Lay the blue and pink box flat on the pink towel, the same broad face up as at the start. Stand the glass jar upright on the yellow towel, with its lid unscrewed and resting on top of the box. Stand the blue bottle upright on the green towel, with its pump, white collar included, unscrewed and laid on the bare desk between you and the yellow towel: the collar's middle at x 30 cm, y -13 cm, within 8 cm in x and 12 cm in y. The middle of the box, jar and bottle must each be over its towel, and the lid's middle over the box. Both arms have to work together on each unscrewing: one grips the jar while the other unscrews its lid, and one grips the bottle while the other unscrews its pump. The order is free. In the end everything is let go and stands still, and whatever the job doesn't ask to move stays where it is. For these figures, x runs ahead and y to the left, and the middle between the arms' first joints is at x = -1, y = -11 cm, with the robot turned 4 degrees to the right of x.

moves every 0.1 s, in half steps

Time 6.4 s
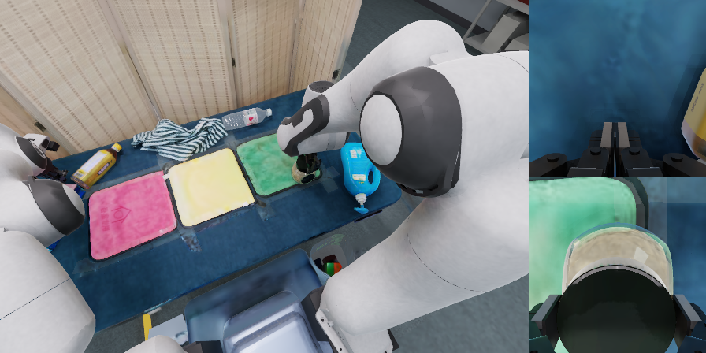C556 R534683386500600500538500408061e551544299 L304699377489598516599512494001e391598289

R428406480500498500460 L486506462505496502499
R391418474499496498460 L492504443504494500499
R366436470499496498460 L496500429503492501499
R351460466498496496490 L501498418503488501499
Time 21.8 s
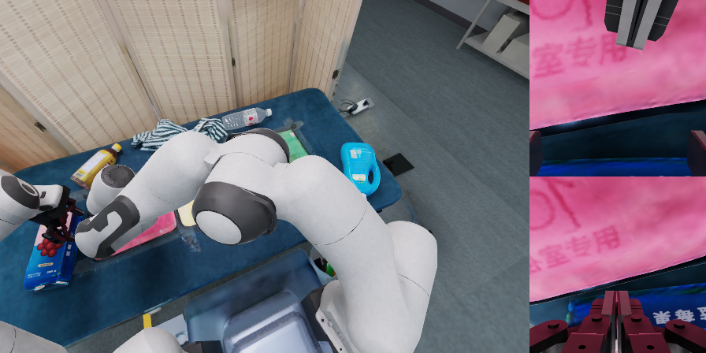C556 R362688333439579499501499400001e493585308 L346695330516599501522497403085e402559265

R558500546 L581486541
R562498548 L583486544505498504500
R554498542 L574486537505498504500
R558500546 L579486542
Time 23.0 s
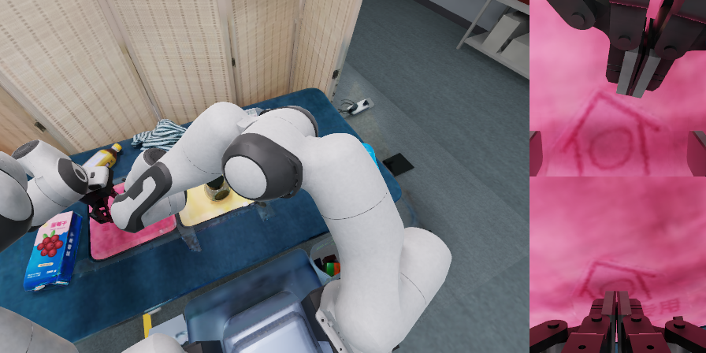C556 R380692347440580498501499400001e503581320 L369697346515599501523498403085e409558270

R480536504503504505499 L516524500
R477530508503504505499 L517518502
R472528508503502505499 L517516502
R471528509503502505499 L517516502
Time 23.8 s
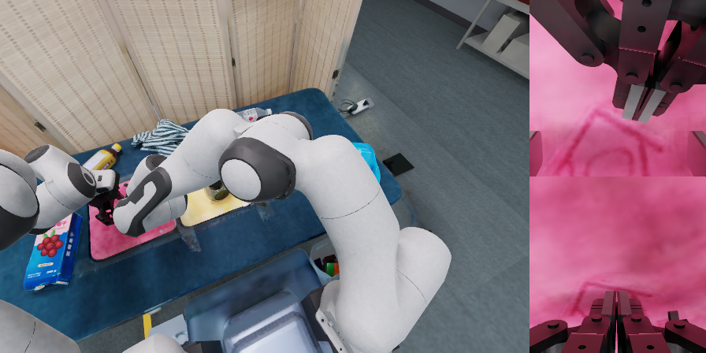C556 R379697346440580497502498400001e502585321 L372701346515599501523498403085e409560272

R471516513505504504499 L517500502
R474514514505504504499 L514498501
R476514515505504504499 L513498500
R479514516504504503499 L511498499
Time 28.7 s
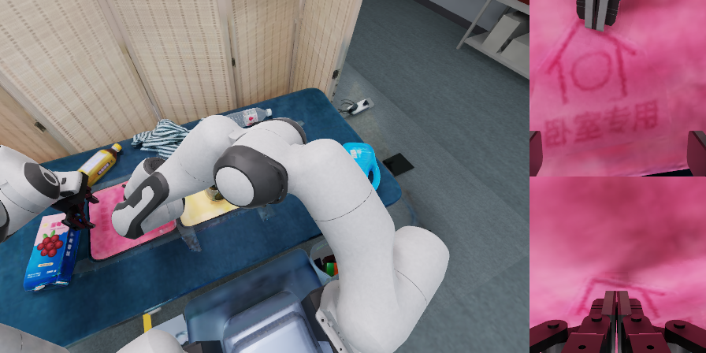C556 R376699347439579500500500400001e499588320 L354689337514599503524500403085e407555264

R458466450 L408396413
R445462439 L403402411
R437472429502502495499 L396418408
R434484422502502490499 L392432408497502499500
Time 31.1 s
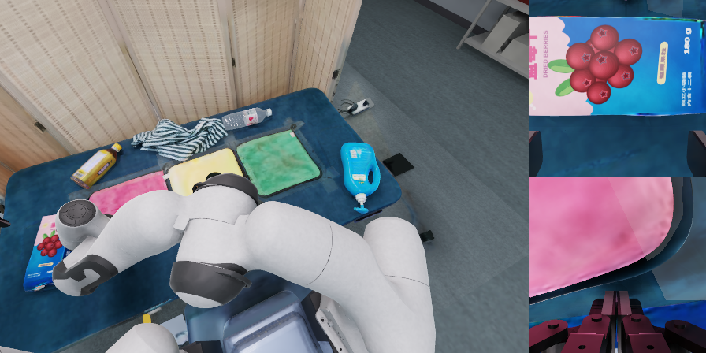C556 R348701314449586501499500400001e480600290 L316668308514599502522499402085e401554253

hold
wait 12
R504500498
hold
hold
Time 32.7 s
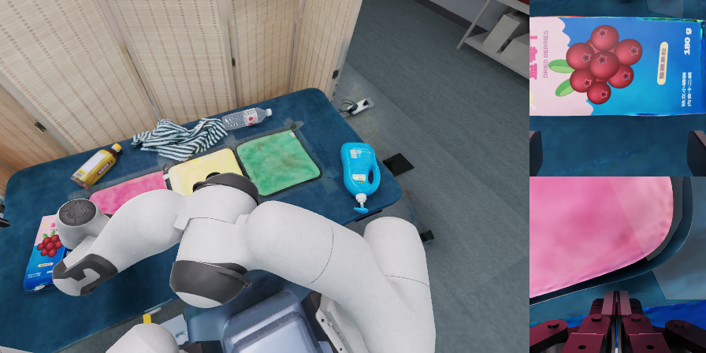C556 R349701314449586501499500400001e480599290 L316668308514599502522499402085e401554253

hold
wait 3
L491524500
L482546500
L471574502
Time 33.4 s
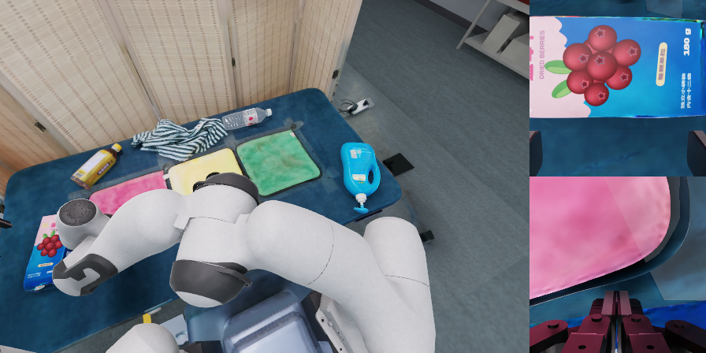C556 R349701314449586500499500400001e480599290 L316671308515599501522498403085e400555254

L457594505
L449606507504502503500
L441608509505502502500
L447602510505502502500
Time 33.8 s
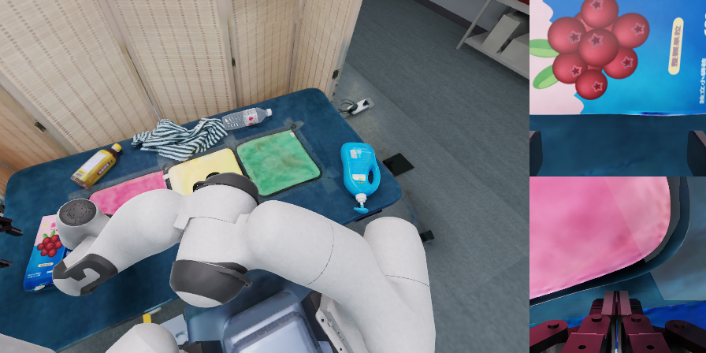C556 R349701314449586500499500400001e480599290 L312686307514599500523496403085e393561257

L454596511507502501500
R492500502 L465584514508502502500
R487500505 L474574516510502502500
R479500507 L490560519510502502500
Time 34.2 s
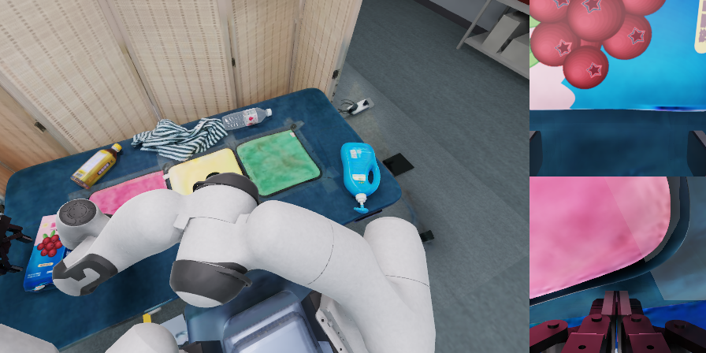C556 R349701314449586500499500400001e480599290 L309699306514599499523496403085e388568261

R473500510 L500548521509502500500
R470502512 L508530523509502500500
R466508513 L515514524510502502500
R462512509 L521506523510502502500
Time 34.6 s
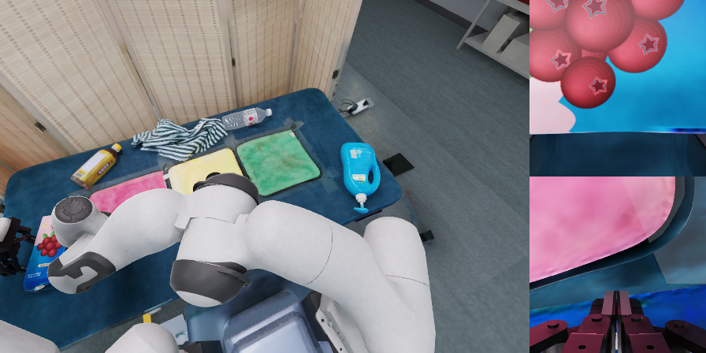C556 R347699314448586500499499400001e480600290 L311704308514599499522496403085e386571262

R460514506 L526500520510500502500
R461512503 L532498517509500500500
R462512502 L535494515507498501500
R464510501 L533490512507498501500
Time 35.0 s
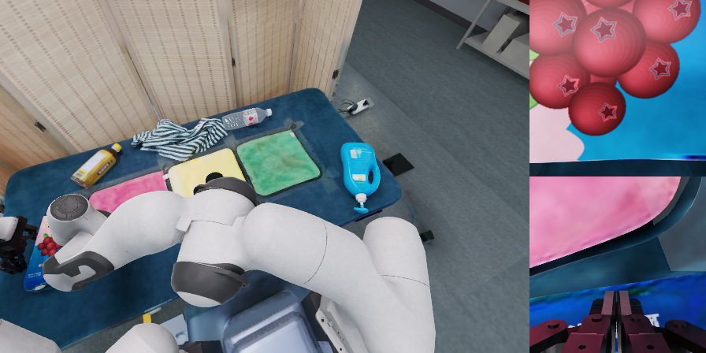C556 R344699315449586499500498400001e479604290 L313705310514599500521497402085e387570263

R466508500 L535488511507498501500
R467508497 L537490510506498499500
R469508496505504502499 L537492510505498497500
R469508496504504503499 L539494509504498495500
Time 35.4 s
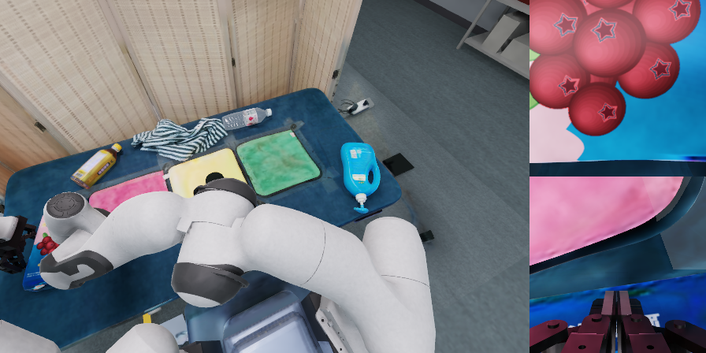C556 R343699315450587498500498400001e479605290 L313704310512599501521498402085e387570262

R469510496504504503499 L539496509504498495500
R470508495504504503499 L539496509504498495500
R470508495505504504499 L539496509504498495500
R470508495505504504499 L539496509504498495500
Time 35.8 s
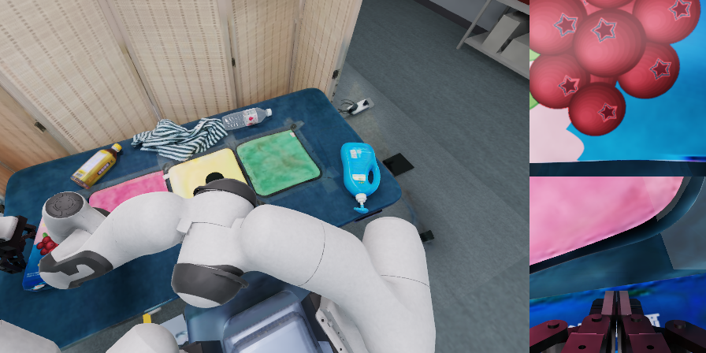C556 R343699315451587498500498400001e479605290 L313704310512599501521498402085e387569262

R470508495505504504499 L539496509504498495500
R470502495505504504499 L539490509504498495500
R471494497505504504499 L540484508504498495500
R473484496505504504499 L540474508504498495500
R473474496505504504499 L542466507504498495500
R473466496505504504499 L542462507504498495500
R475460495505504504499 L544462506503498494500
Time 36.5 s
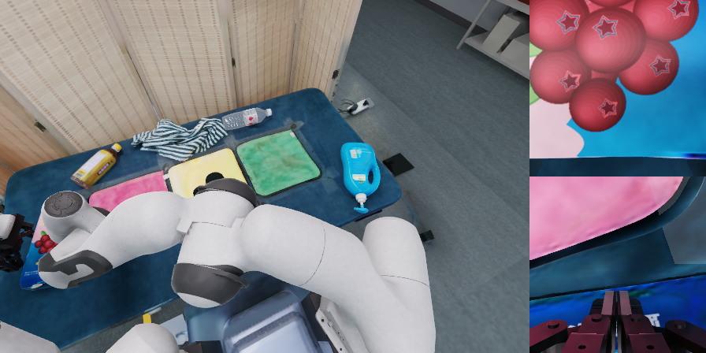C556 R343697315450587498500498400001e479605290 L312701311510599502521499402085e389568262

R477460494504504503499 L547466502502498492500
R478462493504504503499 L548472501502498492500
R479470491 L550480500502498490500
R482476492504506503499 L552488500502498490500
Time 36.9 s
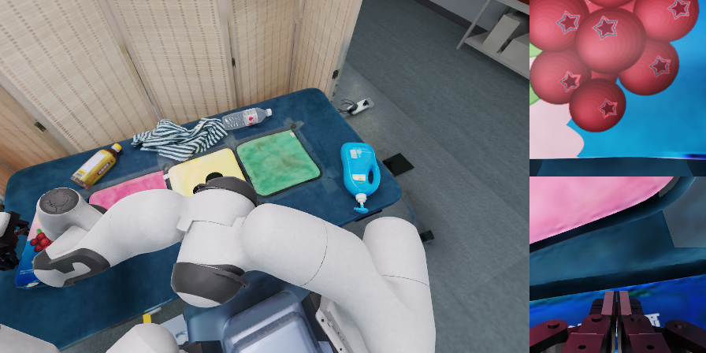C556 R342694316450586498501499400001e479603290 L312697311509600502521500402085e390566261

R482482492504506503499 L552492500501498488500
R482484492503506501499 L553494501501498488500
R482484492 L553496501501498488500
R483484493 L553494501501498488500
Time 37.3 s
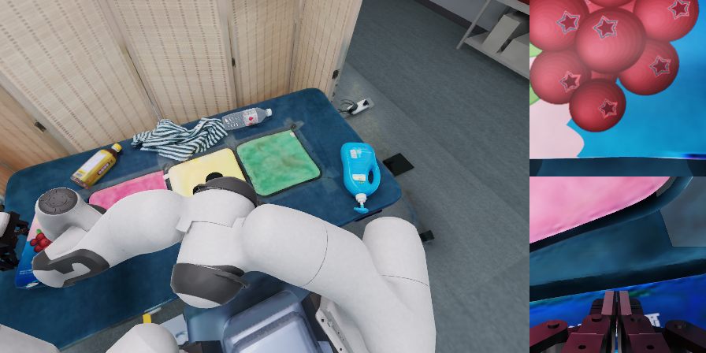C556 R342694315450587498500498400001e479603290 L312697311509600502521500402085e390566261

R483484493 L551494502502498490500
R481482494504504503499 L551494502502498490500
R481482494504504503499 L551494502502498490500
R481482494504504503499 L551494502502498490500
R481482494504504503499 L551494502502498490500
R481482494504504503499 L551494502502498490500
R491476500504504503499 L562490510502498490500
R501470506504504503499 L573486518502498490500
R513468516504504503499 L587486526502498490500
R520466521505504504499 L596486531502498490500
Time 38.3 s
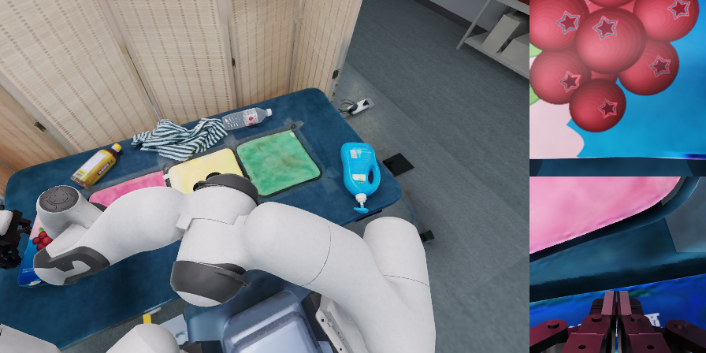C556 R345694317451587499499498400001e480600291 L314697312509600502522500402085e391565261

R529468530503502505499 L605488539502498490500
R538472532504500507499 L611492543502498490500
R544474536504500507499 L615494545502498490500
R549476537502500508499 L618496546502500490500
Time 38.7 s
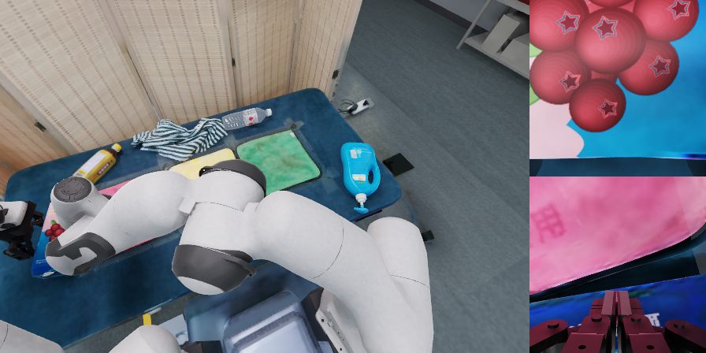C556 R353693323452588500498499400001e483593294 L322696319510599502522499402085e394563263

R551476536502500508499 L618496546502500492500
R551476536502500508499 L617496544502498492500
R551474536502500508499 L616494543502498492500
R549474537502500508499 L616494543502498492500
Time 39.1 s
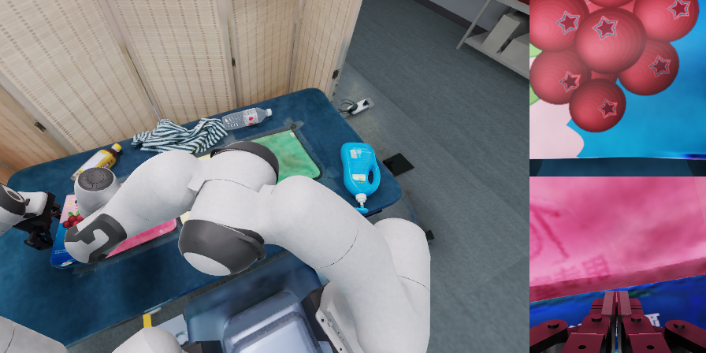C556 R363693331452588500498499400001e488586298 L333697326511599501521499402085e398562265

R548474535500500509499 L614494544503498494500
R548474538500500509499 L612494544503498494500
R546476539502500508499 L611494543503498494500
R546476539502500508499 L609492544503498494500
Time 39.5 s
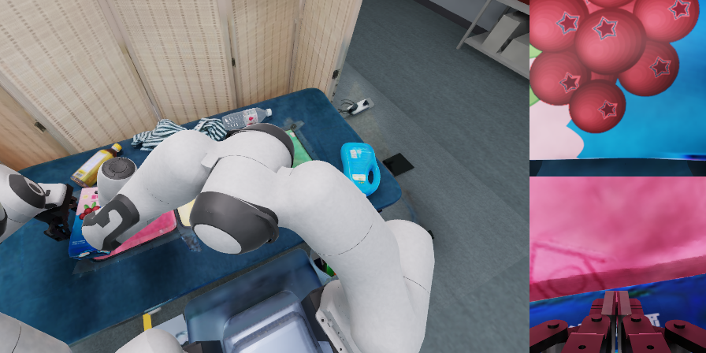C556 R373693338452588500499499400001e493580304 L343697333511599502521499402085e402561267

R543476538502500508499 L608492545503498494500
R543476538502500508499 L607492543503498494500
R541478539502500508499 L605494544503498494500
R539480538502502508499 L601494541503498494500
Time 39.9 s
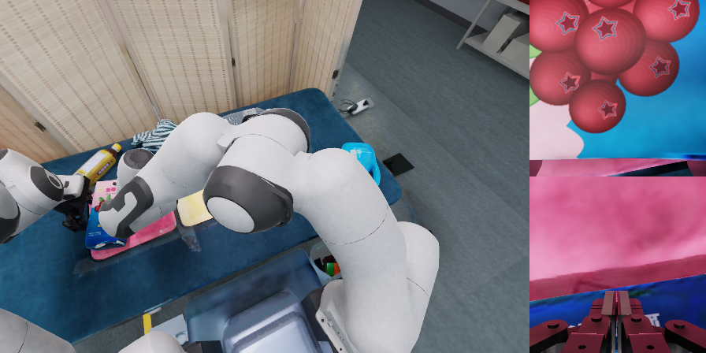C556 R384693344452588500499499400001e499576308 L353697340512599502521499402085e405560269

R520480525502502508499 L584494530502498495500
R510490519502502508499 L573502522503496496500
R500498513502500508499 L563508516503496496500
R491500509502500508499 L556510511504498495500
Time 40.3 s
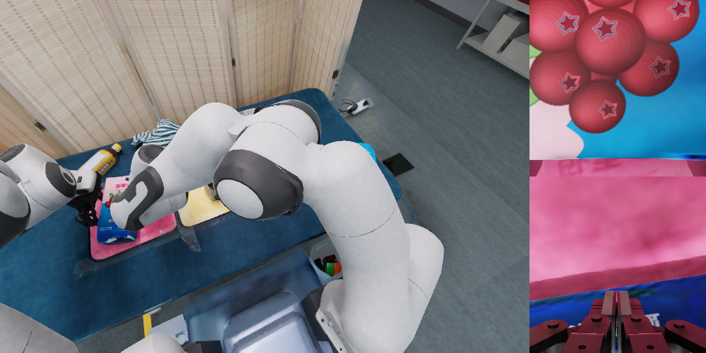C556 R390693348452588500499499400001e502574312 L359697344511599501521499402085e407560270

R482506505502500508499 L548514509504498495500
R475510504502502508499 L540518506503498494500
R470514503502502508499 L535522506502498495500
R466516504501502506499 L533522507503498494500
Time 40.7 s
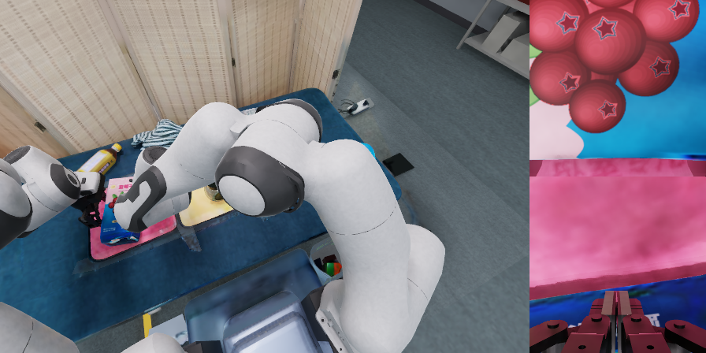C556 R391695348452588500499499400001e503574313 L361699343512599501521499402085e407560271

R464518505501502506499 L534524509504498495500
R463518506502502508499 L532522510504498495500
R461520507502502508499 L532522513504498495500
R459516508502502508499 L532516513504498495500
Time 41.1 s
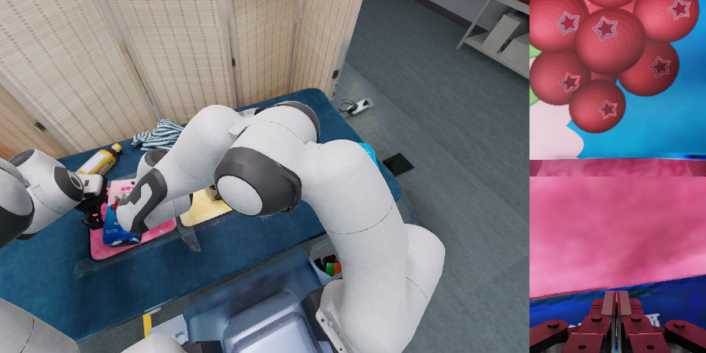C556 R392698347452588500499499400001e502576313 L361702343512599501521499402085e406561272

R459510508502502508499 L532512513504498495500
R459506508502502508499 L532508513504498495500
R459506508501502506499 L534506513504498495500
R458506506501502506499 L534506513504498495500
R458506506501502506499 L534506513504498495500
R458506506501502506499 L534506513504498495500
R458506506501502506499 L534506513504498495500
R458506506501502506499 L534506513504498495500
R458506506501502506499 L534506513504498495500
R458506506501502506499 L534506513504498495500
R458506506501502506499 L534506513504498495500
R458506506501502506499 L534506513504498495500
R467508511501502506499 L524506512504498495500
R477508512501502506499 L516506509504498495500
R491510516501502506499 L501506506504498495500
R505510518501502506499 L488506502504498495500
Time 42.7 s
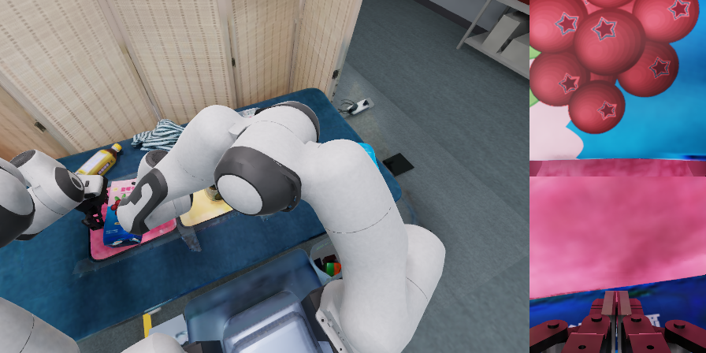C556 R392698348451587500499499400001e503576314 L361702343512599501521499402085e406562272

R518506522501502506499 L473502501504498495500
R532504522 L461498498504498495500
R538476520499502503514 L462464502504498495500
R539444518 L471432504504500495500
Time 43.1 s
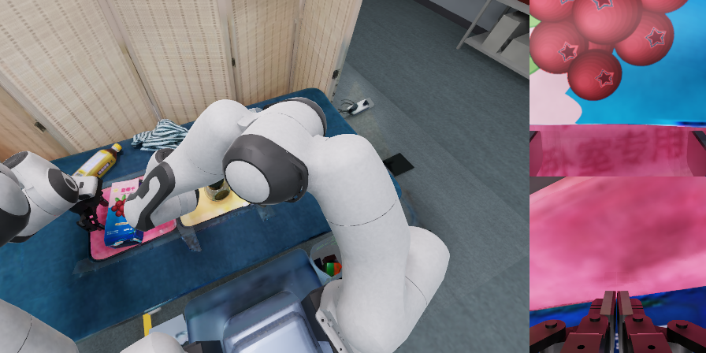C556 R396697350449586500499499400007e506574317 L357701341512599501523498403085e405561271

R544400515501502502508 L483390507504502495500
R549368510 L495356507505504497500
R570360512499496503505 L524340507504506498500
R591364517497492504509 L549340508504508500500
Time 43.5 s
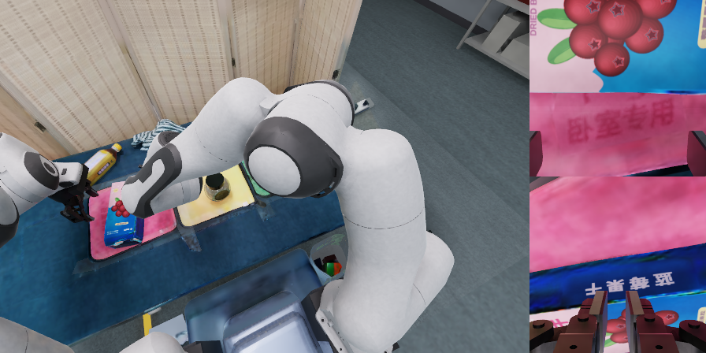C556 R400680353446584501498500400016e516564314 L356684343513599502522499402085e410555265

R622396530495488507518 L592372510504514503500
R642426542495486512511 L625406513503516505500
R655460549493482517520 L651442510499518507500
R656482551492480520512 L660462507499518507500
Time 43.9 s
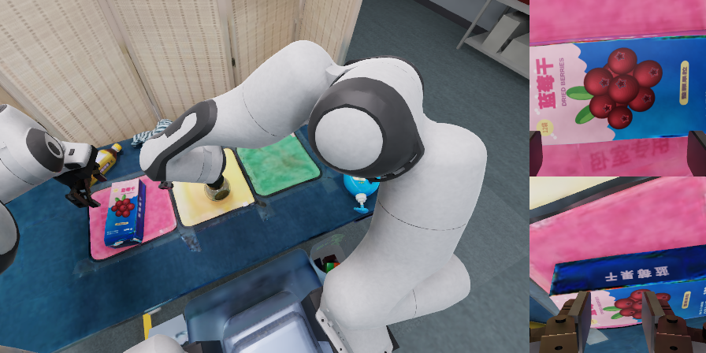C556 R420667359440580495505498400035e535554315 L373670348511599502513500401085e420548259

R652490551492478523521 L658468507500518509500
R643490551493476524514 L651468508500518509500
R636486550493476529522 L645466509502518512500
R629482551494478531515 L642466511504518512500
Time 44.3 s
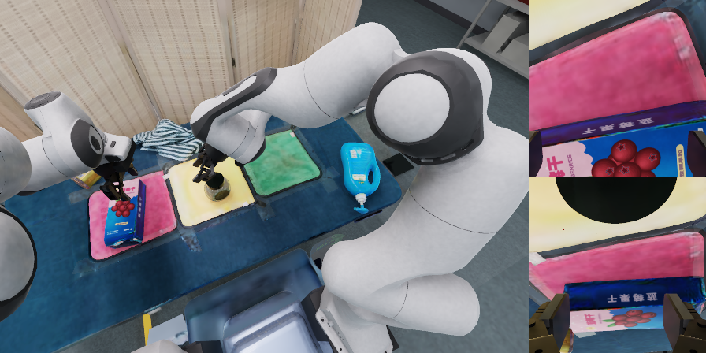C556 R444667367433573486517496402059e554552317 L397666351508600499503498400085e429545255

R625482551492478532519 L641466513504518512500
R623482552490478532511 L640468516504518512500
R610508550489474540519 L638474521505520509500
R603536549490470544511 L638478526505520509500
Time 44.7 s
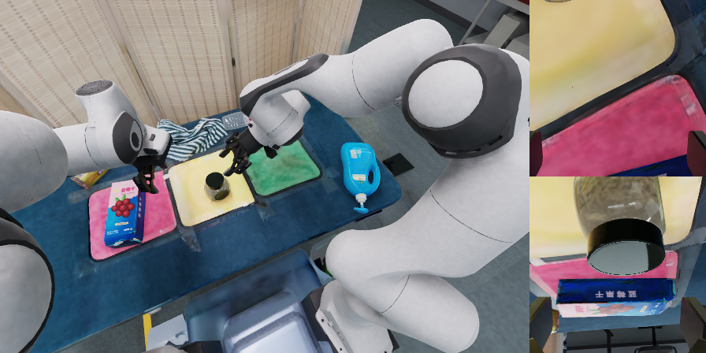C556 R465667373427563475530496405078e568554319 L420662355503600499492499400085e435543252

R564572539488470545510 L635486532504520507500
R528598531486470546500 L634490539503518505500
R493602522486476542500 L630494553502518504500
R475598518488480536500 L630500565503520501500
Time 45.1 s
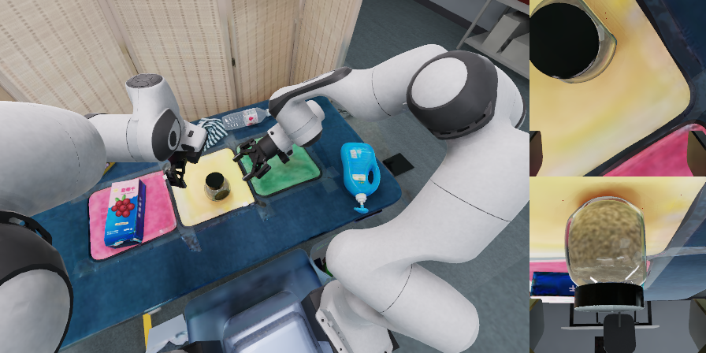C556 R474679375421548461543498410084e579568331 L441660360499600500481500402085e439543254

R471570518491486525500 L609508564500516500500
R477540521494492514500 L588512559499514498500
R487518523498494508500 L550512543499508498500
R495508521 L521508532
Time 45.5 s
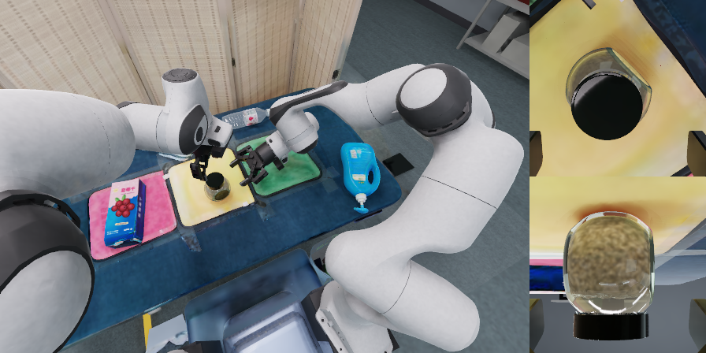C556 R471685375418539458546500411084e582579339 L455662366499600501474500403085e440546259

R499506519 L504502520
R500508516 L499498514
R500510513 L499496512
R500510509 L498496510
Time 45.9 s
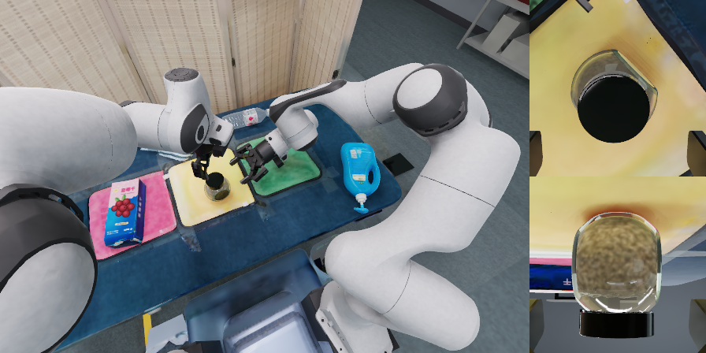C556 R471685377419540456548501412084e581580340 L455662367500600501474500404085e440546261

R500508504 L498498508
R498504501 L498500505
R500502500
hold
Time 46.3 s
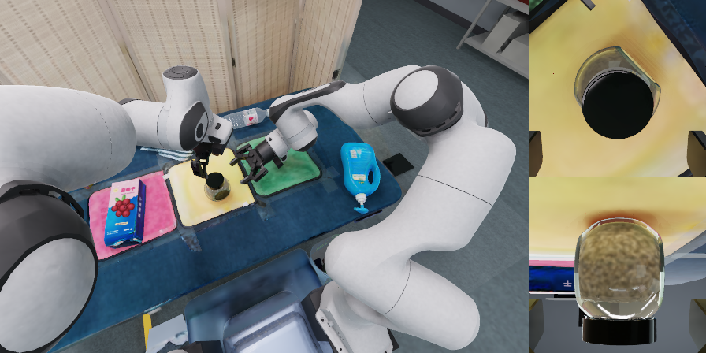C556 R471686377419539456548500412084e581581341 L455662368500600500474500403085e439546261

hold
hold
hold
hold
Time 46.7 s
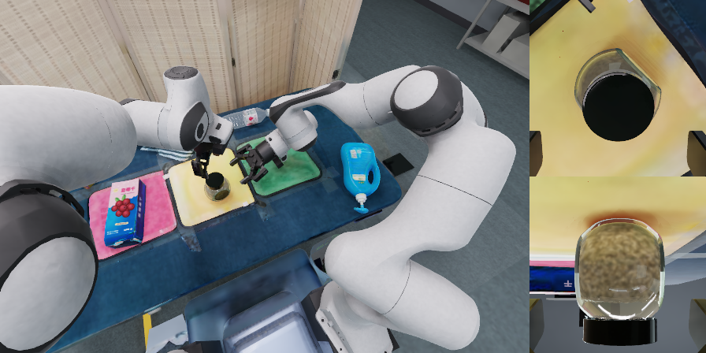C556 R471686377419539456548500412084e581581341 L455662368500600500474500403085e439547262

hold
hold
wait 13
R486508491
R472516486
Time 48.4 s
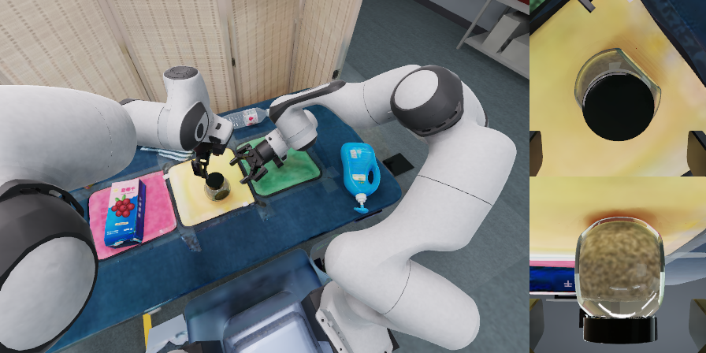C556 R471686377419539456548500412084e581581341 L455662368500600500474500403085e439547262

R457524480
R448532478500504500500
R439538478 L498522501
R435538480501506502500 L498544501
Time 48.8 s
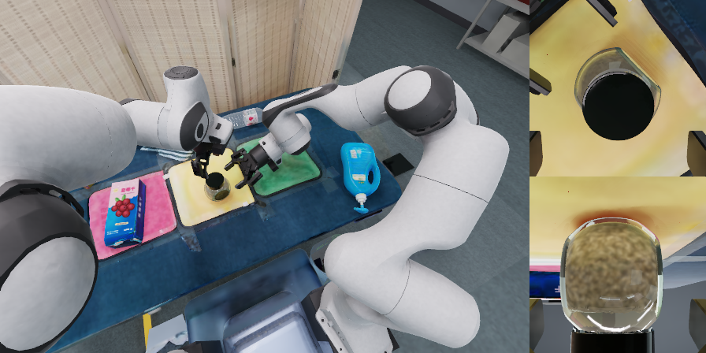C556 R465689373421540454549499413084e578582342 L455662368499600500474500403085e439547262

R435538480501506502500 L497572504
R436536482499506503500 L499596507
R439536483500508504500 L500600509
R440534485500508504500 L501596511
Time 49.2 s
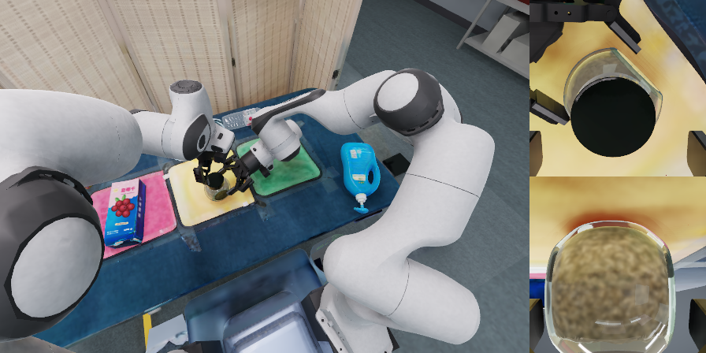C556 R458692369421540454549498413084e575585344 L454672367499600499474499403085e438549267

R455528492502508504500 L501582511
R470520498502506504500 L503572510
R481514503503506505500 L503558510
R488510507503506505500 L505550509
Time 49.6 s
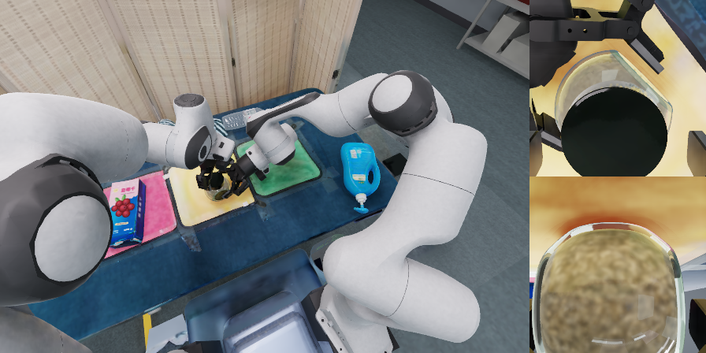C556 R455694367421540454549497413084e573587346 L454681368499600499474499403085e436552272

R488510507503506505500 L504536507
R489510506503506505500 L505526504
R489510506503506505460 L504520503502500499460
R489510506503506505460 L502516499502500499460
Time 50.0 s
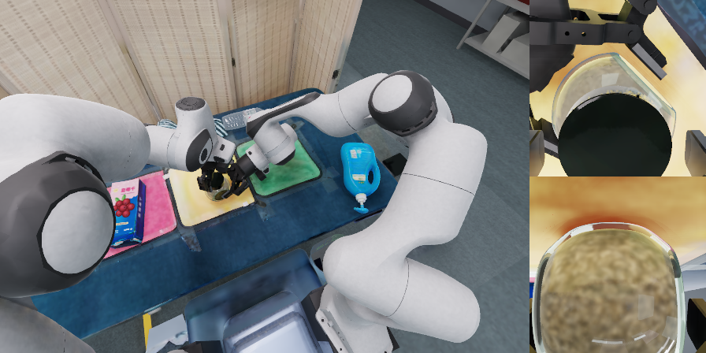C556 R455694367421540454549497413077e573587346 L454683368500600499474499403078e436553273

R488510504503506505460 L502514499502490499460
R488510504503506505460 L502514499503482501460
R490510503505504504460 L503512501504466500460
R491510500504502503460 L504510503504454500460
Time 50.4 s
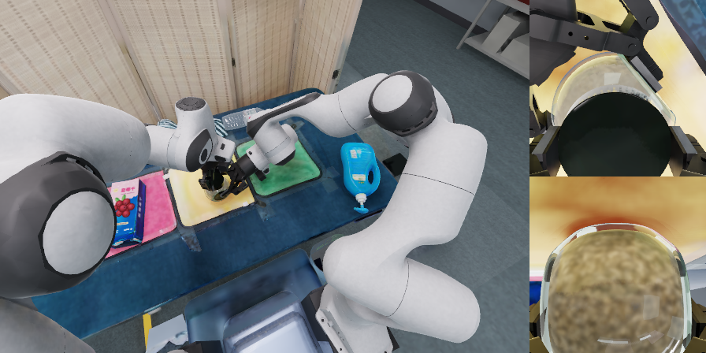C556 R454694367420540455548498412068e573587346 L454683367499600498484498401060e437553273

R491510500504502503460 L504508503504438498460
R491510500 L504506503504424498460
R491510500 L505504502504416498490
R493510499 L505504502504412498490
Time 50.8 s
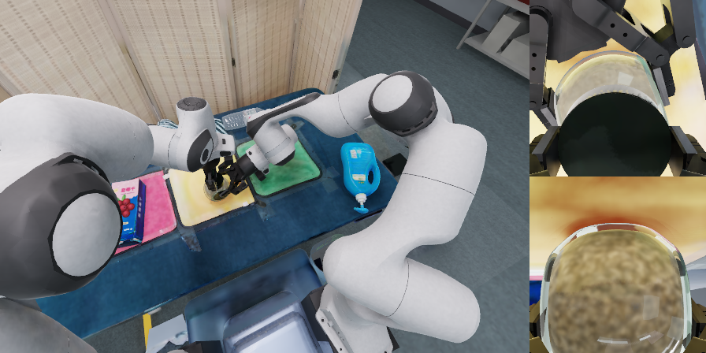C556 R454694368419539456547498412068e573587346 L453683367498600498521499402060e438553273

R493510499 L505504502504410498490
R495510498 L508504502504410498490
R495510498 L508504502504410495490
R496510497 L508502502504410495490
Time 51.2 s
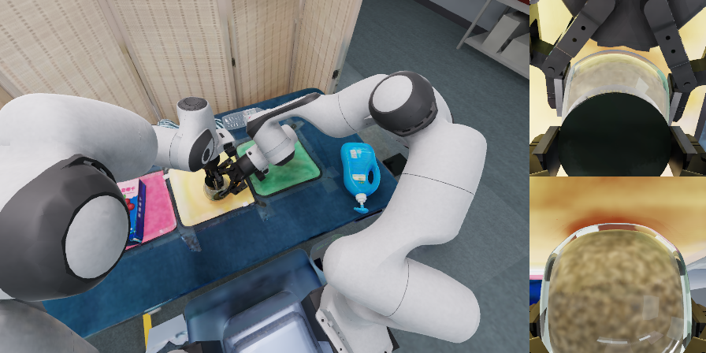C556 R454694368419539456547499412068e573587346 L453683367498600498562500421060e440552272

R496510497 L508502502504410495490
R496510497 L508500502504410498490
R498510496 L508496502504410498490
R498510496 L508494502504410498490
